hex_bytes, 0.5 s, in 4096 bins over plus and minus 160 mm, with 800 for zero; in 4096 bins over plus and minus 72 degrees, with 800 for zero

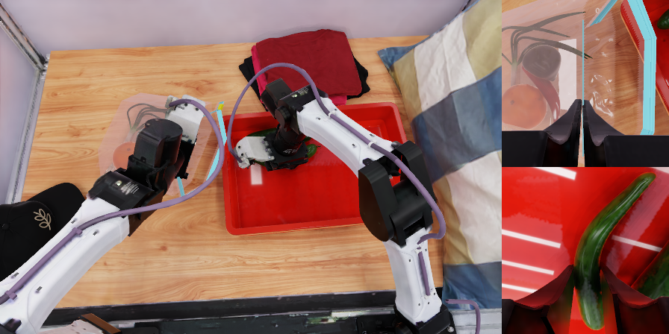R 93 845 388, -19 98 -8, -34 1 94, 24. L -148 700 350, 12 59 80, 93 21 -29, 1. Camera 866, 0 92 40, 100 0 0

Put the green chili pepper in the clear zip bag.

80580A7F9800807804CB2800800800800800800FFF
